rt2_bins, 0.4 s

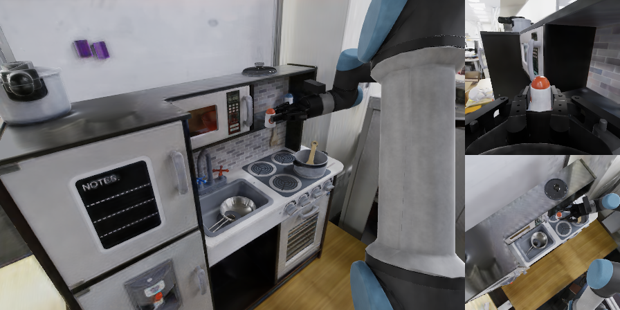R 611 -169 251, 41 90 -12, 91 -41 0, 31. Camera 104 381 514, 71 -52 -48, -61 -79 -5

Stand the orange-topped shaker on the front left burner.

0 127 128 128 129 128 125 254
